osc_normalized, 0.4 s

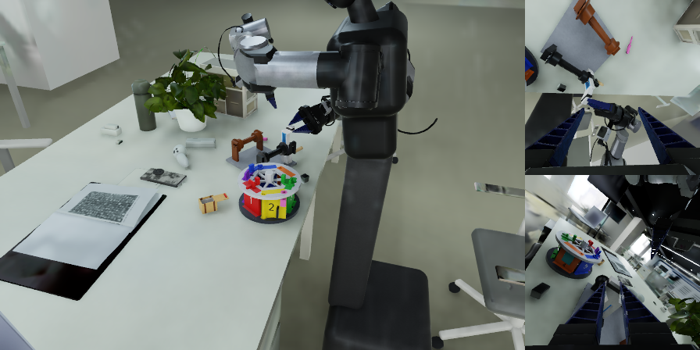R 236 -159 173, 48 88 0, 66 -37 65, 28. L 317 -180 276, -14 -39 -91, 33 -89 32, 102. Camera -52 1177 834, 25 -80 -54, -96 -29 0

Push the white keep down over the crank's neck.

[0.003, -0.001, -0.045, 0.000, 0.000, 0.000, 0.74, 0.000, 0.000, 0.000, 0.000, 0.000, 0.000, -0.99]
